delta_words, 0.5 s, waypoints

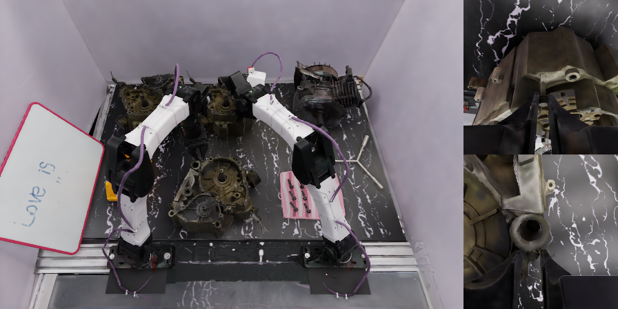R 60 826 675, 16 73 66, 97 1 -25, 20. L -110 811 480, 1 100 -3, 94 0 33, 9. Camera 949, 0 86 51, 100 0 0

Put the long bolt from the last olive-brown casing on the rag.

R tipaway 0 close 20 L down 1 tipaway 0 close 9
